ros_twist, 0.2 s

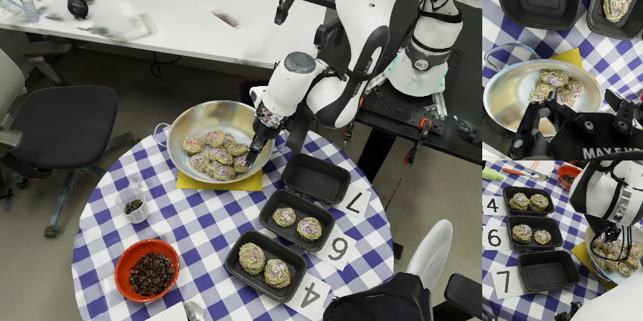R 468 -332 136, 14 -25 -96, 98 13 11, 88. Camera 1042 -60 958, -53 -28 -80, -47 88 0

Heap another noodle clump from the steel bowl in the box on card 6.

twist: {linear: {x: -0.035, y: -0.126, z: -0.014}, angular: {x: -0.09, y: -0.06, z: 0.12}}
gripper: {position: 0.088}
